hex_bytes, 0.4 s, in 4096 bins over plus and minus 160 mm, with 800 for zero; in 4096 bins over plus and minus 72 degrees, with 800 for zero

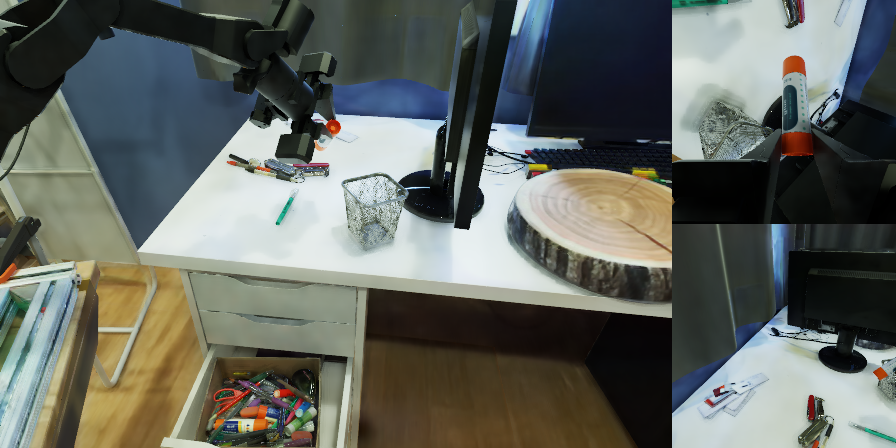R -9 288 701, 50 70 51, 22 -67 70, 23. Camera 489, 1 57 82, 100 -1 0

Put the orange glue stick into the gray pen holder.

41381477187D7783CDFFF
